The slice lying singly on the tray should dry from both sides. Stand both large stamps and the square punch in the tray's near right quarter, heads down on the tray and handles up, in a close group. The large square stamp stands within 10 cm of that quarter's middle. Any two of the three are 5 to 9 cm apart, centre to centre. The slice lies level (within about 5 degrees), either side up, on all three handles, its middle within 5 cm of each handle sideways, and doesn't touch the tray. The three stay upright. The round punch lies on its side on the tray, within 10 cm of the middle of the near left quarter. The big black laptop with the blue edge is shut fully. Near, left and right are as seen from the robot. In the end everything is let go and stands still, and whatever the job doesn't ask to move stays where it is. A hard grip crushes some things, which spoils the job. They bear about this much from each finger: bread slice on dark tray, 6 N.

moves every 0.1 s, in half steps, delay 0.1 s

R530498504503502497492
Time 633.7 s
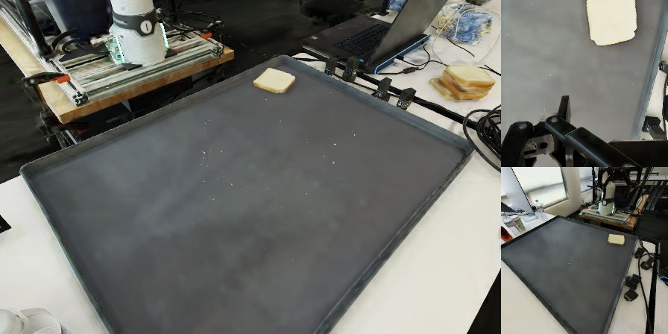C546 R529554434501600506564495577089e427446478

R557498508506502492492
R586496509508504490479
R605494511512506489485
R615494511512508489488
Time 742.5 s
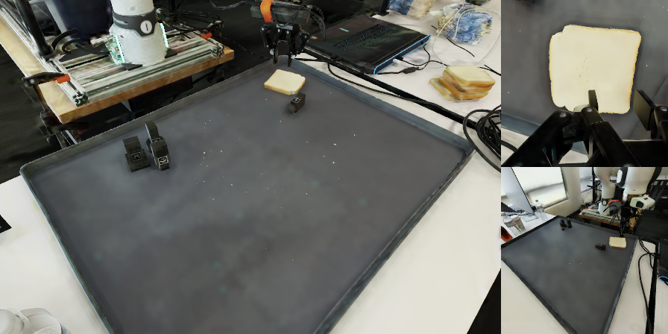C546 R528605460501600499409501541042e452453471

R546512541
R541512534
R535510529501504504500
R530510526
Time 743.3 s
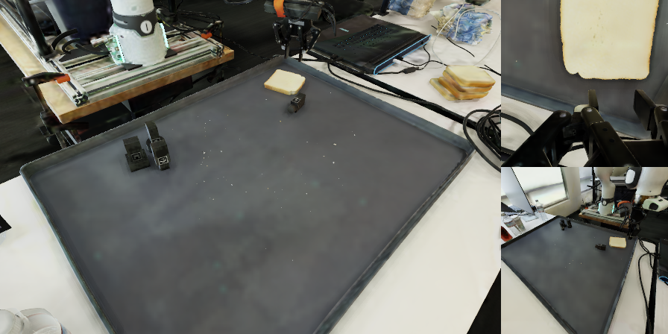C546 R536605467501600499410501543042e457455472

R521508520
R518510516
R513510513
R511510512
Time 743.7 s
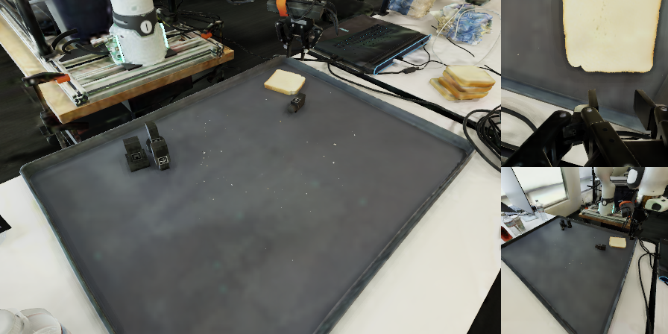C546 R537605468501600500410501544042e458455472

R510508510
R510508510
R510508510
R508506506
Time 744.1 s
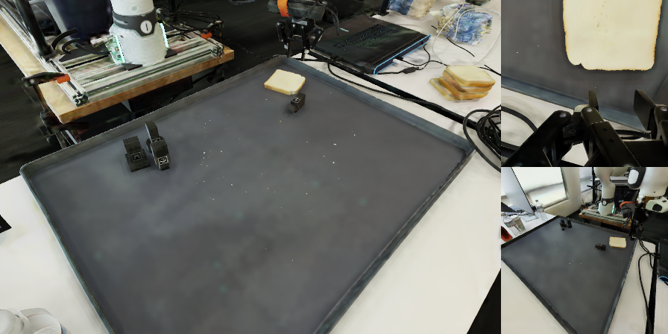C546 R538606469500600500410500544042e459456472

R505504503
hold
hold
hold
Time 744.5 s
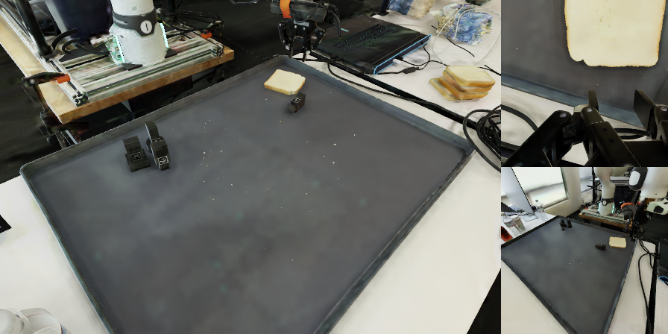C546 R539607470499600500410499544042e460457472

R498498498
R498498498
R498498498
hold
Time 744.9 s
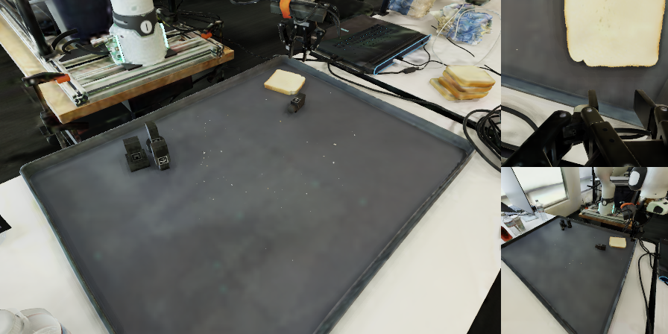C546 R539607470499600501411499545042e461457472

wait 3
R492514502
R488528503
R486534503
R490540502
R496540501
R500536500
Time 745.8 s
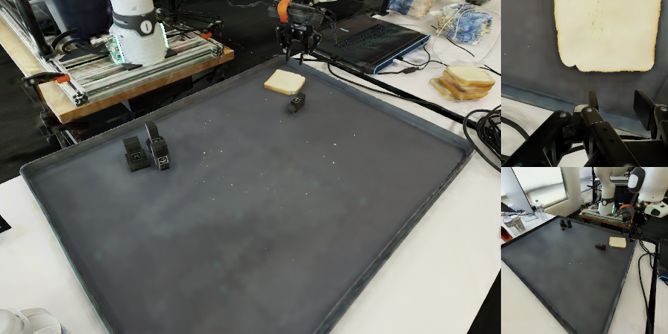C546 R537611470497600501411497545042e462458472

R502534500499498494500
R503530497499498494500
R503526495499498494500
R503526495497498495500
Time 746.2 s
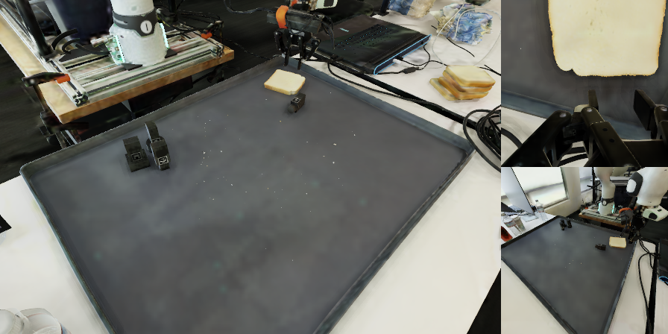C546 R536614470497600501411497545042e465460471

R505526493497498495500
R505520493497498495500
R505516493497498495500
R506512492497498495500
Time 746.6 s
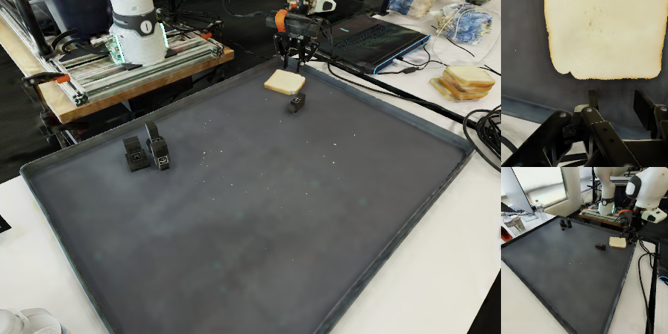C546 R536616471497600502411497545042e466461471

R506510492497498495500
R506508492497498495500
R506508492497498495500
R503508493
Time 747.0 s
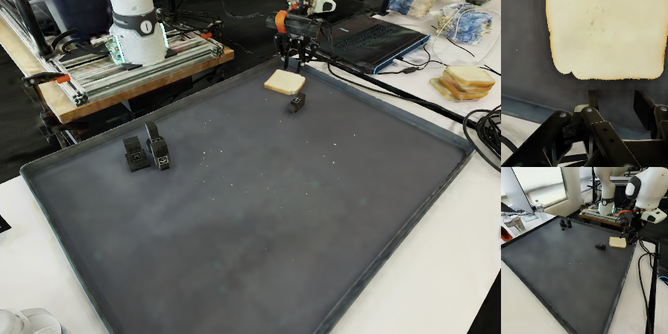C546 R537616470499600501410498544042e467461471

R499506496
R498504498
hold
hold
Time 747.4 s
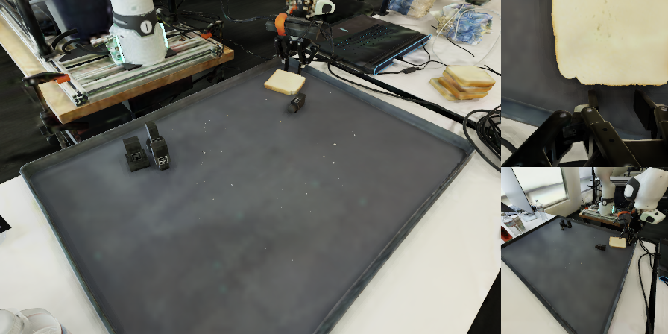C546 R537618469500600500410500543042e467461471

R501498504
hold
hold
hold
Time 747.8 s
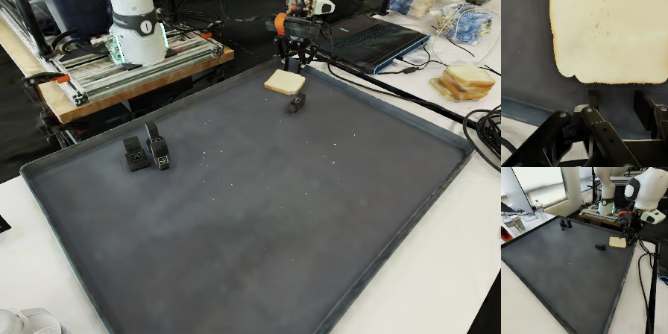C546 R537618470500600500410500544042e467461471

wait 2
R497496495
R495494489
R493494485
R490494482
R486494476500502500500
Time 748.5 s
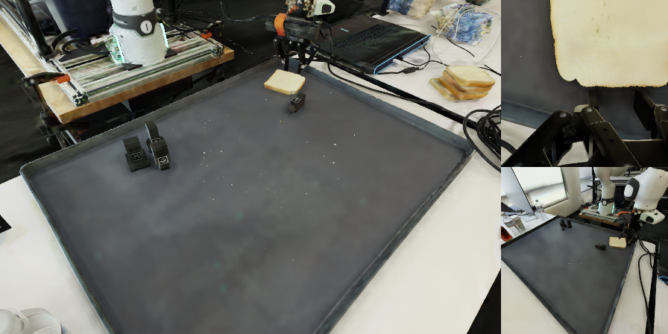C546 R537618468500600500411500545042e467461471

R486494473500504500500
R485492469502506500500
R484492467
R482490467502506500500
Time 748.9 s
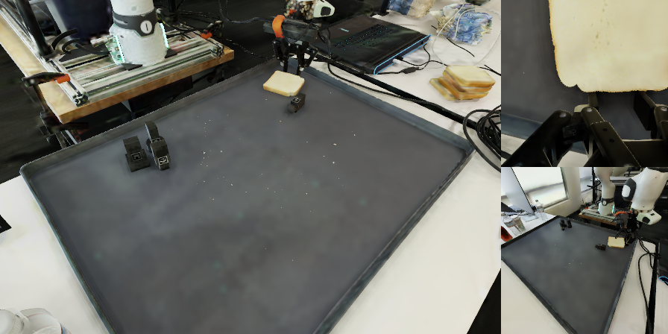C546 R535618465499600500412500548042e467461470

R482490467
R481490470502504500500
R481490470
R478490468502502500500
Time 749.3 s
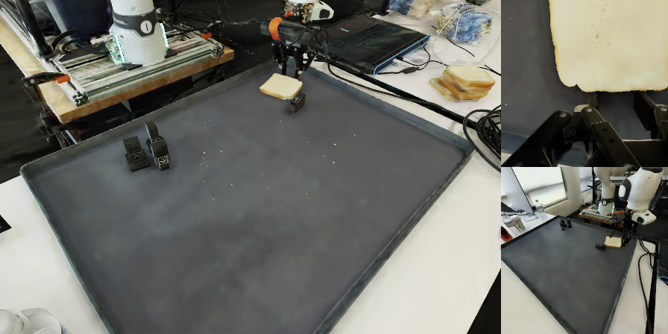C546 R533618460499600500414499551042e466461468

R478492468
R478492466
R476490466502500498500
R476490466
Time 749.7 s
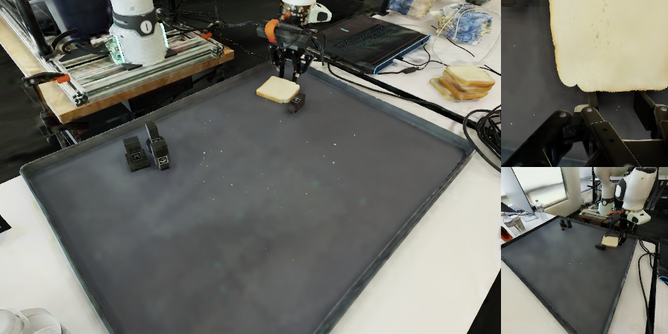C546 R531618455499600499415499553042e465461466

R474490467
R474490465
R473490463
R471490462
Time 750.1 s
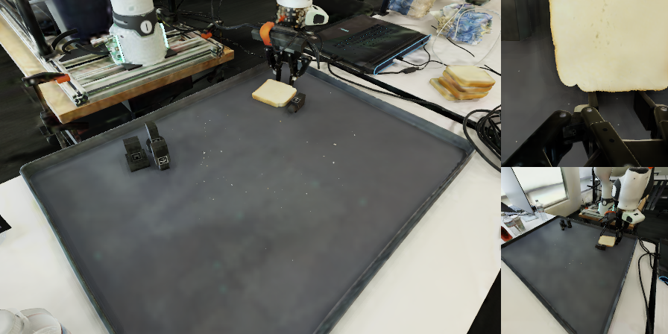C546 R528618450499600499416500554042e464460465

R468490460
R466490459502494500500
R466490457502492500500
R466490457502490500500
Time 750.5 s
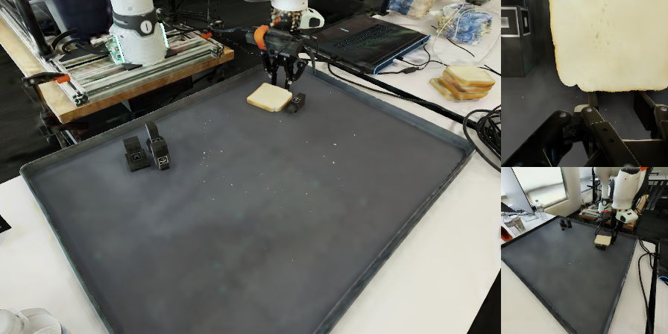C546 R524618444499600499415499553042e462459462

R465490455502490500500
R463492455502488498500
R463492455502486498500
R464492459502486498500
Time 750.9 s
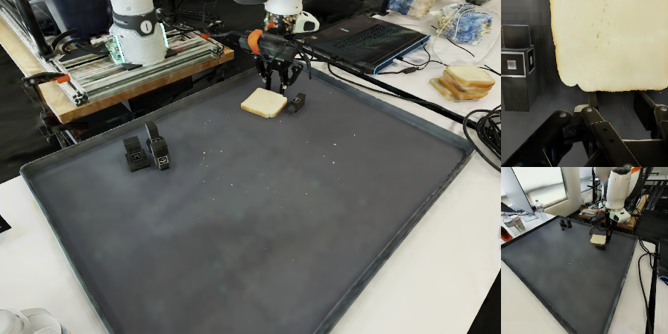C546 R520618438499600499413499550042e460459460

R469492464502486500500
R478490476502488500500
R481490482502488498500
R484492485502488498500
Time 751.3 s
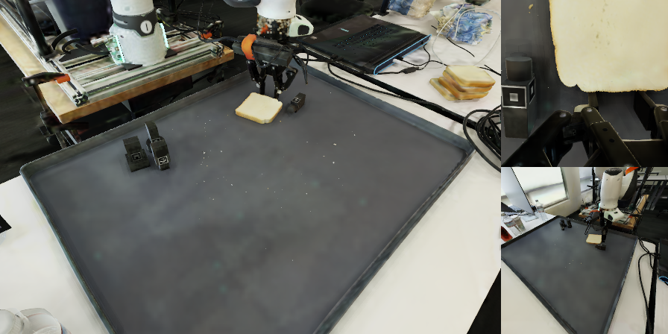C546 R516618433499600499411499546042e459459458

R484492485502488498500
R484492485502488500500
R484492485502490500500
R484490485502490500500
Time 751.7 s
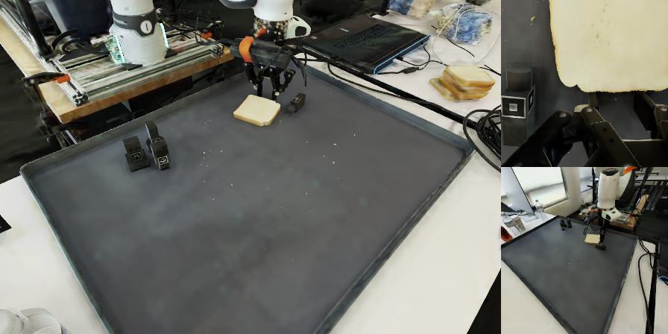C546 R514618430499600499410499544042e458459457

R487490489502490500500
R490492494502492500500
R493492497502492500500
R494492501502494500500
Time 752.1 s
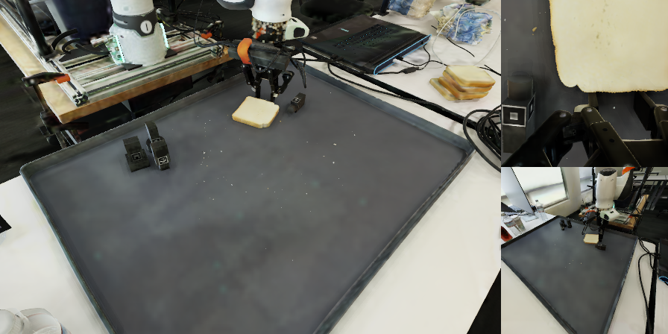C546 R514618429499600499409499542042e458458456

R494492501502494500500
R494492501502494500500
R496492501
R496494501
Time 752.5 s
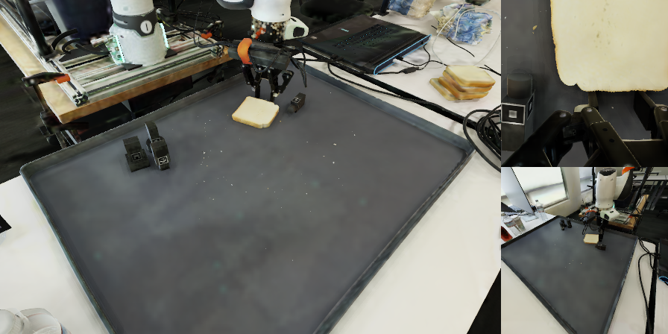C546 R513618429499600500408500540042e457458456

R498496500
hold
hold
hold
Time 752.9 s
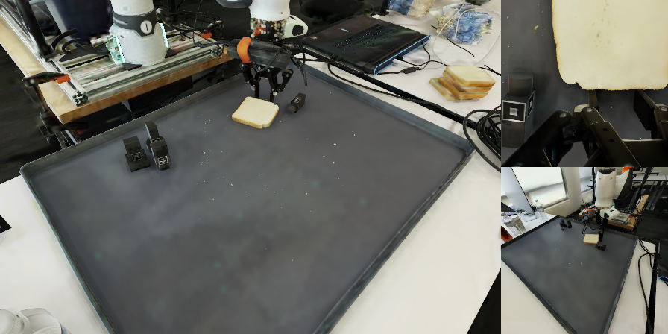C546 R513617429500600500408500539042e456458456

hold
R498504502
R500506502
R500506500
R500508500
R497506497
R494502491502498500500
R489504480
R488506472500496500500
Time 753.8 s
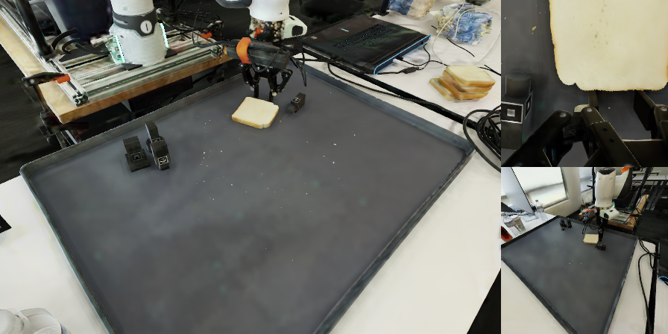C546 R512617428499600500408499538042e456458455

R483506463
R482506459500496500500
R481506451
R480508447500496500500
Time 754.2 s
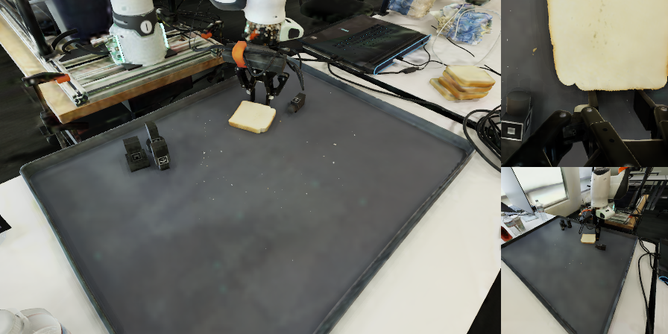C546 R509617423500600500407500537042e454458453

R482508447
R486508446500496500500
R490508447
R492508448500496500500
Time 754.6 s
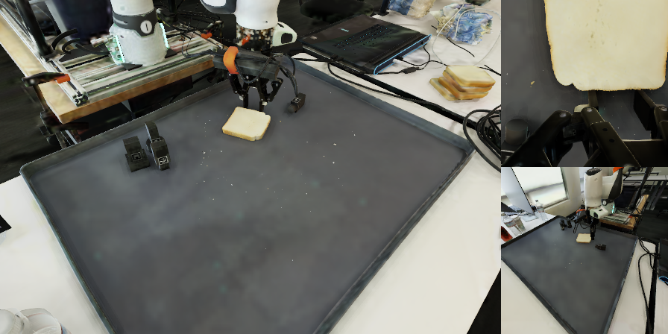C546 R505617415500600500406500535042e452458451

R495510450
R495512450
R495512452
R498514453
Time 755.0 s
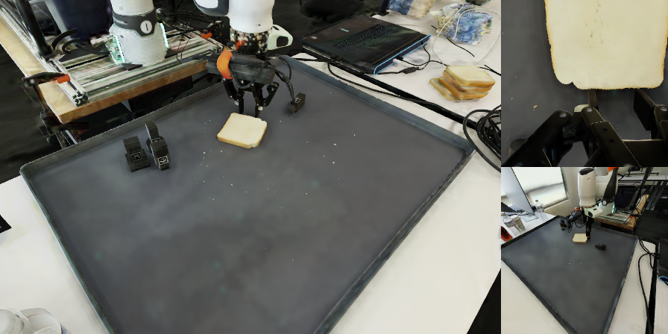C546 R502616409500600499406500534042e451458448

R498516453502498502500
R498518455
R500518455
R500518455
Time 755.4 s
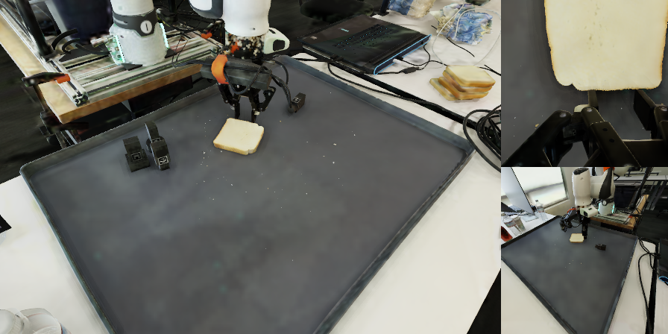C546 R500616403500600500406500533042e450458446

R500520455
R500520457
R500520457
R500520457
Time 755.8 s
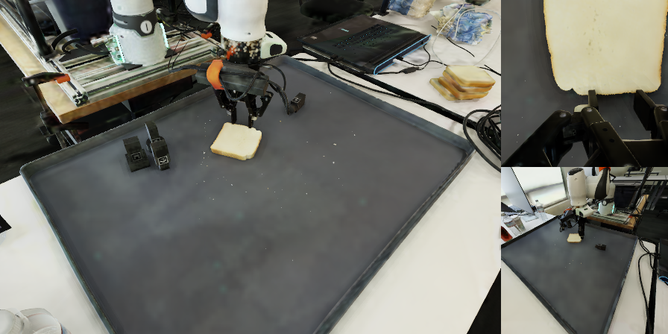C546 R498616398500600500406500533042e449459444

R500520457
R499520459
R501522459
R501522461
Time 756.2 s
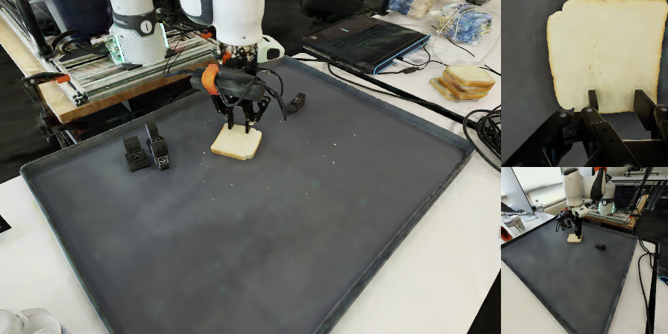C546 R496616393500600499406500533042e448460442

R501522461
R501522461
R501522461
R501522461502502500500
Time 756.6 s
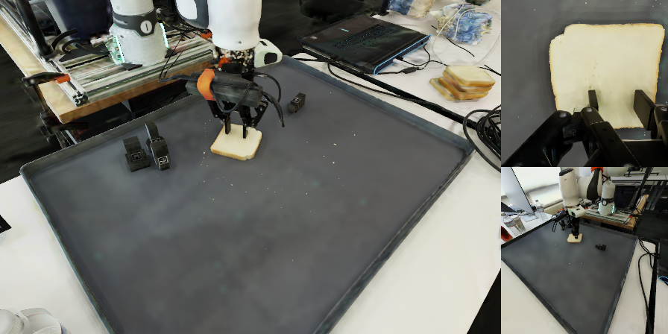C546 R495616388500600499406500533042e448460441

R499522461
R499522461
R499522461502504500500
R501522461
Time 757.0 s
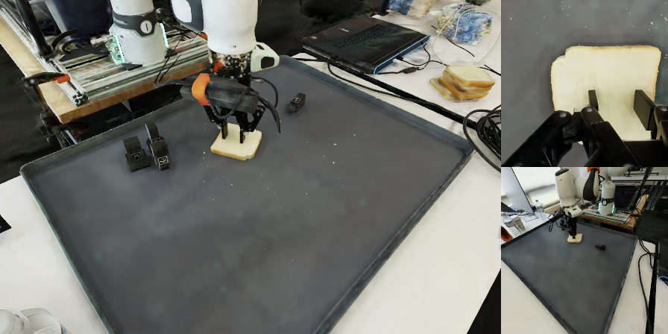C546 R493616383500600499406500533042e447461439

R501522461
R502522463
R502522463504504501500
R502522463
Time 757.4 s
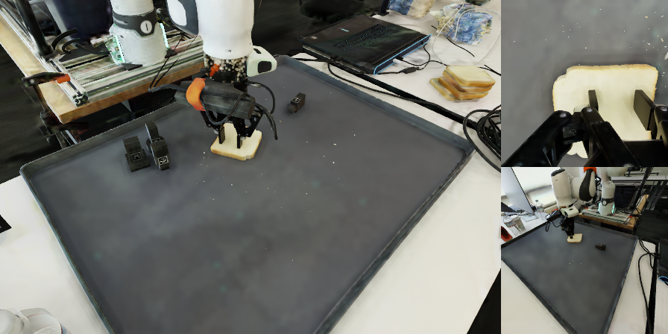C546 R492616379500600499406500535042e447462437

R501522461
R501522461
R499522461502504500500
R500522463
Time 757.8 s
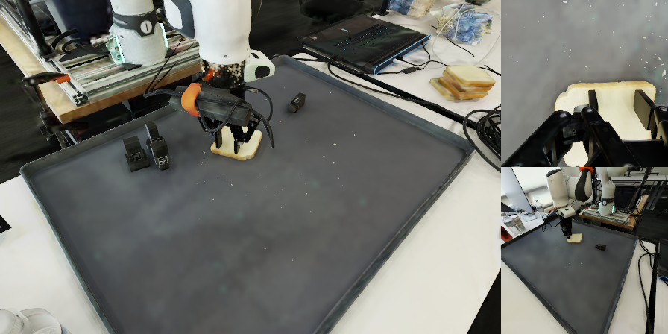C546 R491616375499600500407500536042e446463435

R501522467
R504522470
R504522472502504500500
R504522472
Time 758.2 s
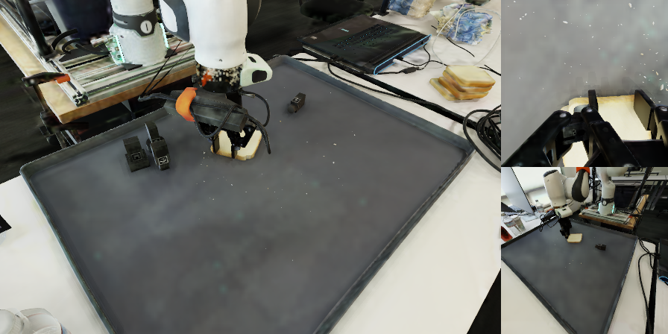C546 R490616371500600500407500537042e446464434

R502522473
R502522473
R502522473
R502520473502504500500
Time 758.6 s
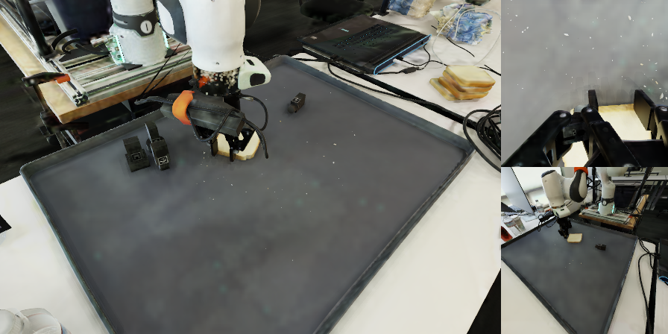C546 R489616369500600500407500537042e445464433

R502520473
R502520473
R502522473
R502522473
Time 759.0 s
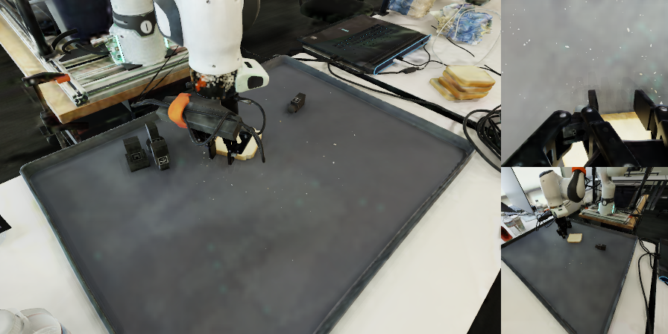C546 R488616366500600499408500538042e445465432

R503520477
R506518482
R507518486
R508518490
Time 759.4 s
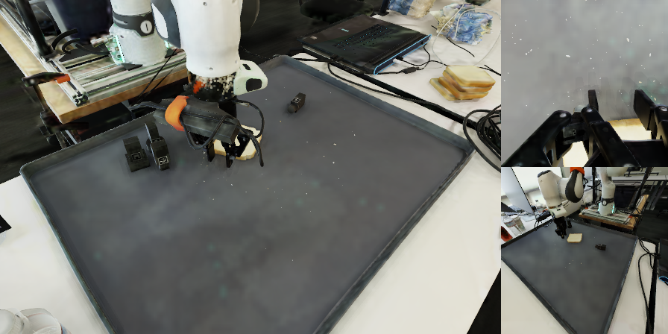C546 R487616365500600499408500538042e445465431

R508518490
R508520490
R506518490
R505514493
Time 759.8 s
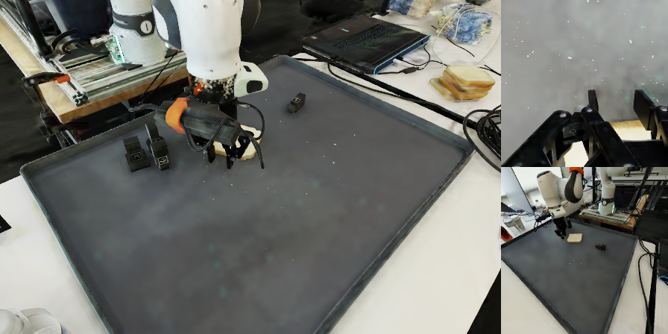C546 R488617364500600500408500539042e445466430

R503508495
hold
hold
R498496502
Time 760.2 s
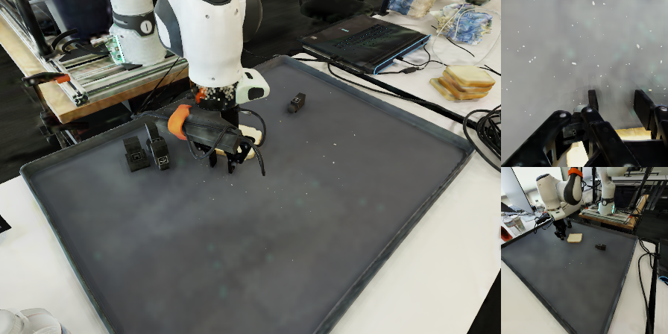C546 R489619363500600501408500539042e446468429

R498496502
R499496504
R499496504
R498496502
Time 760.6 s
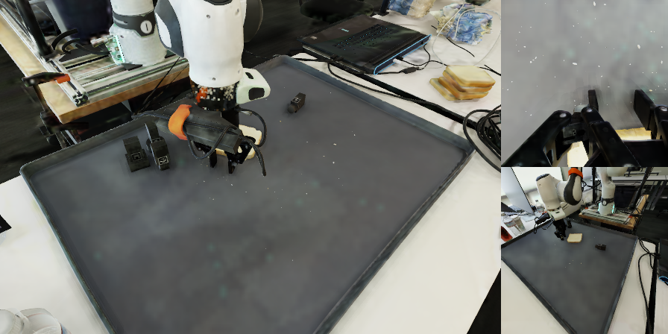C546 R489619363500600500408500539042e446468429

R497496503
R497496503
R497496503
R498496502
R499496504
R499474504
R499452504
R504436520
R510428537
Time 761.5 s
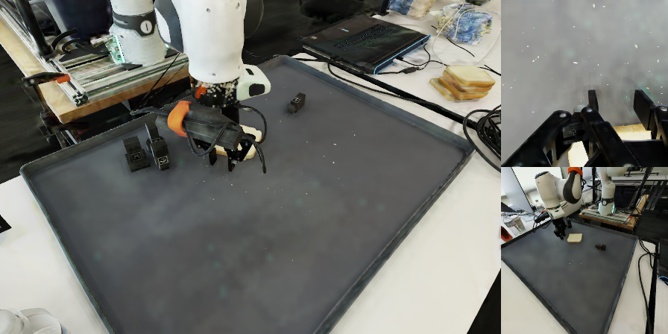C546 R489614363500600500408499539042e445465432

R519448565500498500500
R526470588500496500500
R528488598500496500500
R529498600500496500500
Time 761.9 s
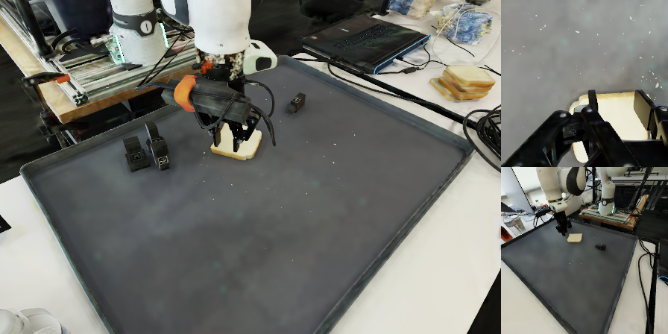C546 R492608373499600501406499535042e444460438

R530500596
R531500589496498499500
R531500583493498497500
R529498573493496497500
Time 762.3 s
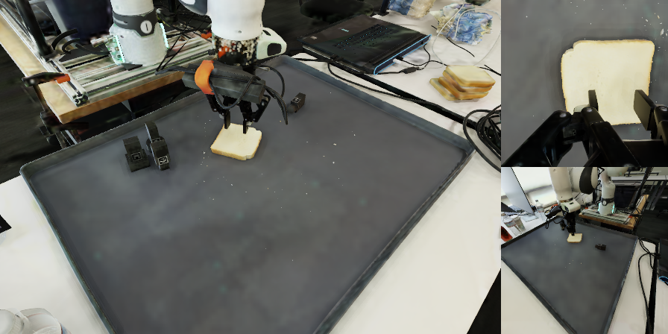C546 R497608387498600504405497532042e445458444

R524498560493498497500
R521498547493498497500
R516498535493500497500
R514498527493500495500
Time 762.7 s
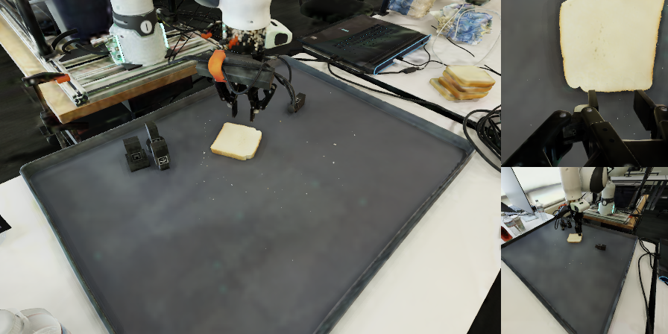C546 R500608397498600504405497530042e445456447

R513498522491500496500
R514498517493500497500
R514498515493500497500
R516498515493500497500
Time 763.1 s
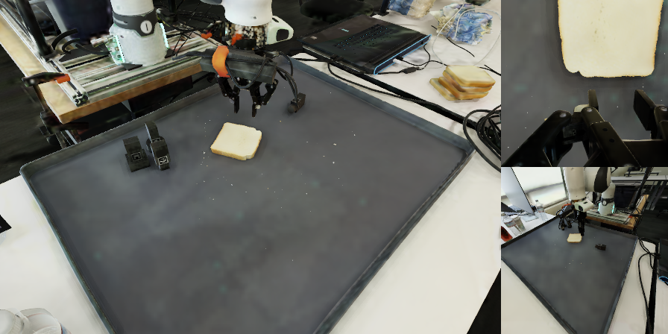C546 R501608401498600504404497529042e445455449

R513498513493500497500
R513500511493502497500
R512498506493502495500
R511498502493502495500
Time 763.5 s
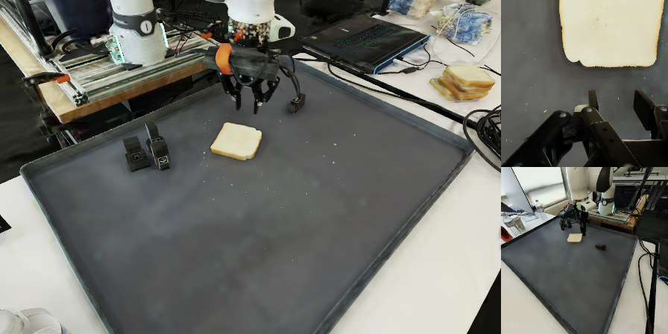C546 R502608403498600504404497528042e445455450

R508498498493502495500
R507498496493502497500
R509500496493502497500
R509500496493502497500
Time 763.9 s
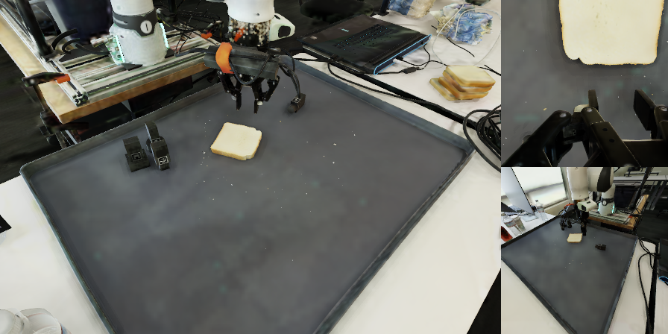C546 R502608403498600503404498528042e445455450

R508500498495502497500
R504500499
hold
hold
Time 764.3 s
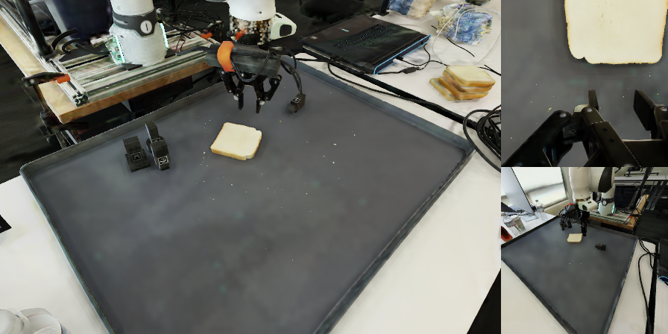C546 R503608403500600501404499529042e445455450

R497500497
hold
hold
hold
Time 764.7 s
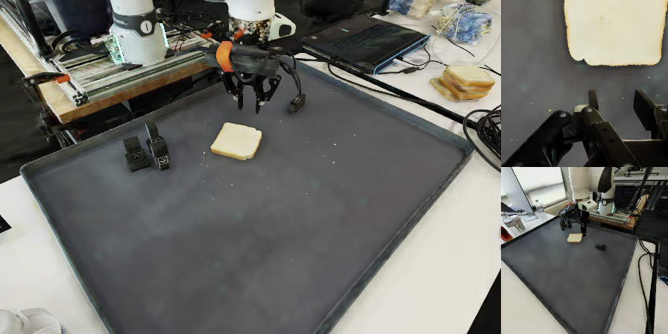C546 R503608403500600501404500530042e445455450

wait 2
R491514498
R485526497500498500500
R483530496
R487536495
R492538494
